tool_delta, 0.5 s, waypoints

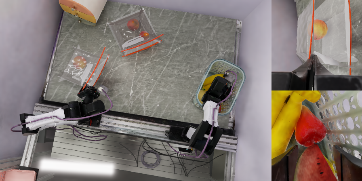R 502 1310 255, 66 64 38, 69 -33 -64, 62. L -259 1191 272, 3 35 94, 63 72 -29, 2. Camera 1371, 0 98 20, 100 0 0

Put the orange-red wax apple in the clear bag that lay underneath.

R522501502517490474499 L500500500500500500499
